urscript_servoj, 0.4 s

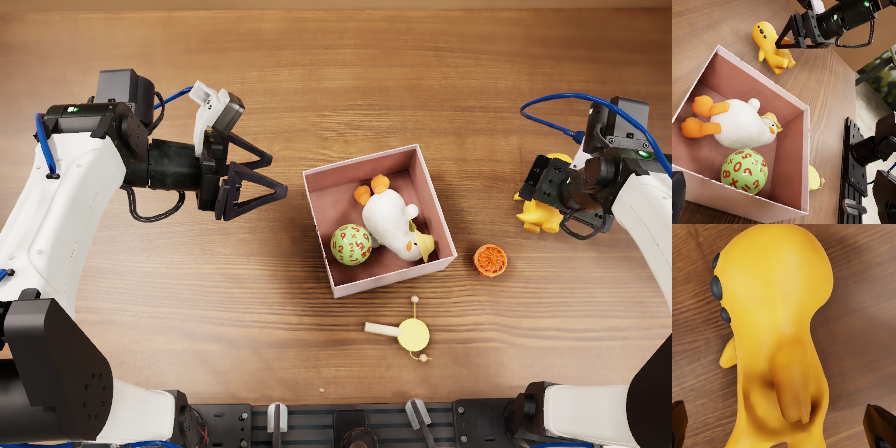R joints -11 92 59 -40 4 15, 330 -326 80, 27 -13 -95, -45 -89 -1, 88. L joints 2 97 75 -64 68 46, 316 106 218, 5 -93 -36, -73 -28 62, 93. Camera 64 29 785, 31 -1 -95, -2 -100 1
servoj([-0.1892, 1.5975, 1.0341, -0.7005, 0.0743, 0.2643]) # right
rq_move(21) # right
servoj([0.0432, 1.6956, 1.3040, -1.1247, 1.1913, 0.7946]) # left
rq_move(5) # left

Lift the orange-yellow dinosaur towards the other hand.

servoj([-0.1937, 1.6578, 0.9657, -0.6165, 0.0656, 0.2346]) # right
rq_move(20) # right
rq_move(2) # left
